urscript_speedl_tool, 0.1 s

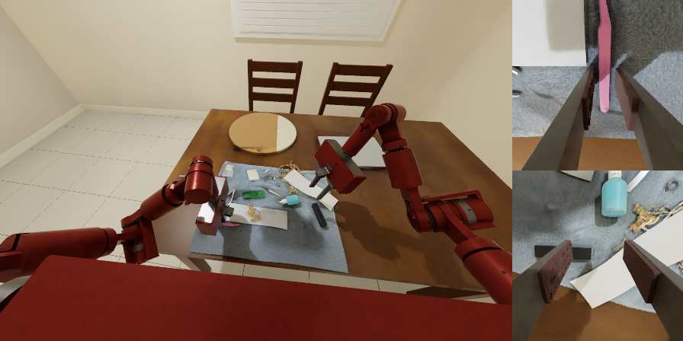R 218 518 360, -25 97 -5, -23 0 97, 48. L -126 594 271, 0 100 0, -13 -1 -99, 19. Base. Head 6 49. Camera 616, 0 75 66, 100 0 0

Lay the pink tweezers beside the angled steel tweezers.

speedl(in_tool([0.000, 0.000, 0.000, 0.00, 0.00, 0.00]), a=5) # right
rq_move(124) # right
speedl(in_tool([0.000, 0.000, 0.000, 0.00, 0.00, 0.00]), a=5) # left
rq_move(216) # left
set_base([0.000, 0.000, 0.00])
set_head([0.00, 0.00])
